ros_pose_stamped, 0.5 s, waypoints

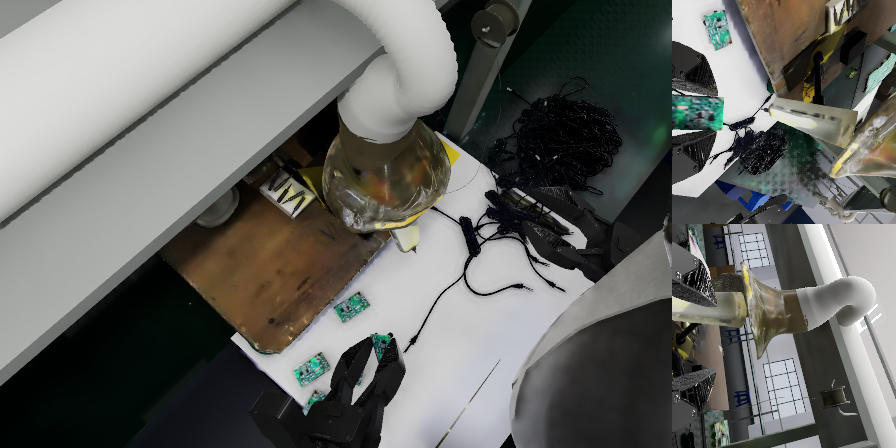R 189 -186 225, 93 28 24, 33 -93 -19, 60. L 222 100 165, 27 -89 -37, -68 -44 58, 33. Camera 191 226 855, 27 -29 -92, -73 -69 0
right_pose: {position: {x: 0.1892, y: -0.1857, z: 0.2253}, orientation: {x: -0.615, y: -0.030, z: -0.765, w: 0.189}}
right_gripper: {position: 0.0605}
left_pose: {position: {x: 0.2224, y: 0.0998, z: 0.1647}, orientation: {x: 0.789, y: -0.246, z: 0.314, w: 0.467}}
left_gripper: {position: 0.0328}

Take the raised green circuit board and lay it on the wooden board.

right_pose: {position: {x: 0.1864, y: -0.1286, z: 0.2263}, orientation: {x: -0.578, y: 0.016, z: -0.690, w: 0.435}}
right_gripper: {position: 0.0546}
left_pose: {position: {x: 0.2325, y: 0.1198, z: 0.2193}, orientation: {x: 0.684, y: -0.058, z: 0.387, w: 0.615}}
left_gripper: {position: 0.0000}
